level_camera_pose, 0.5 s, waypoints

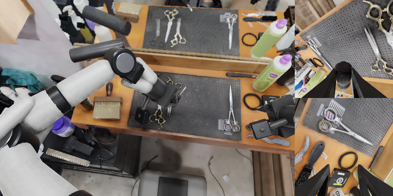R 314 601 190, -23 91 35, -34 -41 85, 39. L 41 601 241, 50 86 -6, -67 44 60, 22. Camera 726, -6 92 39, 100 7 0
R579650298477591535466459585039 L510650310550586494433544560022

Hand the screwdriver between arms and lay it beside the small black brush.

R570645300462582542455444569040 L525648305566574484443562554000
